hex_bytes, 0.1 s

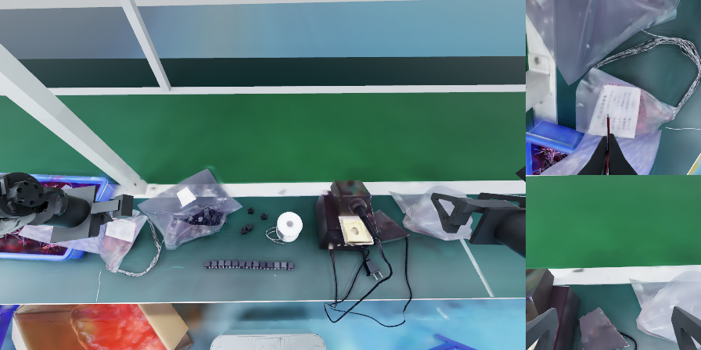R 382 348 168, 1 56 83, 100 1 -2, 89. L -365 451 162, -3 98 20, 15 20 -97, 2. Camera 605, 0 84 54, 100 0 0

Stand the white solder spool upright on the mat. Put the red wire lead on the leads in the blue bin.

8008008008008008000036F07ED8087F87FD7E8FFF
